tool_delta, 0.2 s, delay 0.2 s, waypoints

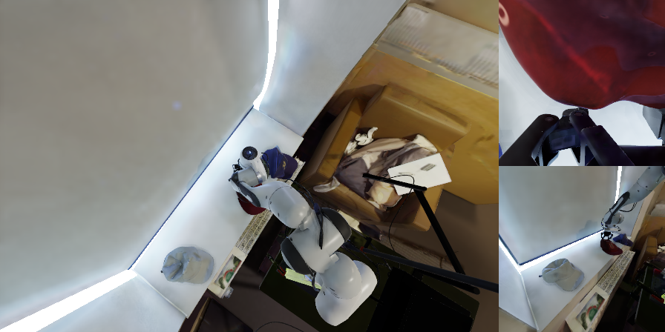R -26 1094 239, -8 100 -1, -100 -8 -5, 52. Camera 1112, 0 97 23, 100 0 0

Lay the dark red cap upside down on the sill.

R508504498499500498499
